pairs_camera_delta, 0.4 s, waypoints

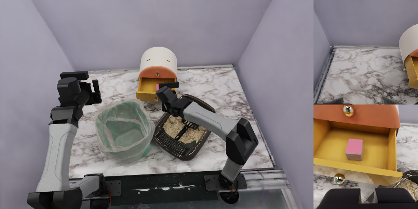R 57 5 925, -9 -28 96, 99 -12 5, 0. L -297 -41 779, -5 -48 88, 100 -6 2, 73. Camera 925, -1 -54 -84

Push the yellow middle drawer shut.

R: position x=-5 y=-33 z=+30 rotation rx=+4.6 ry=-1.1 rz=+0.5 | L: position x=+0 y=+0 z=+0 rotation rx=-0.1 ry=+0.0 rz=+0.0
